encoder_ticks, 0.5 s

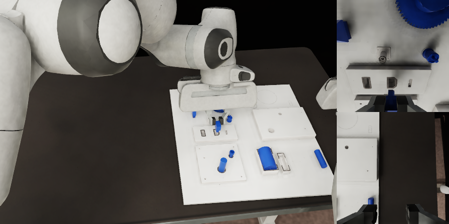R joints -112 21 72 -147 -38 148 40, 364 -500 128, 1 0 -100, -4 -100 -1, 32. L joints -23 49 -21 -89 -1 116 7, 441 -194 55, -45 0 -89, -4 -100 2, 11. Camera -98 27 708, 66 -11 -74, -14 -99 2
771,2284,2872,380,1619,3726,2498,32,1782,2610,1804,1033,2037,3363,2132,11

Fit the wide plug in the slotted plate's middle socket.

795,2267,2858,379,1636,3729,2501,33,1769,2622,1813,1042,2057,3375,2127,0
